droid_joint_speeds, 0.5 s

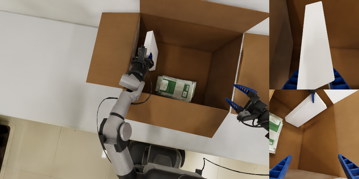R joints 38 -129 -47 -90 6 -41 -37, 515 -195 507, 51 71 -49, 65 6 76, 90. L joints 64 164 43 -67 -42 -8 -107, 682 253 323, 77 -16 -61, -3 -97 22, 37. Camera 371 249 1450, 8 3 -100, 19 -98 -2

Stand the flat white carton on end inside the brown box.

[0.00, 0.00, 0.00, 0.00, 0.00, 0.00, 0.00, 0.12, -0.01, 0.00, -0.03, -0.03, 0.00, 0.04, -0.02, 0.43]
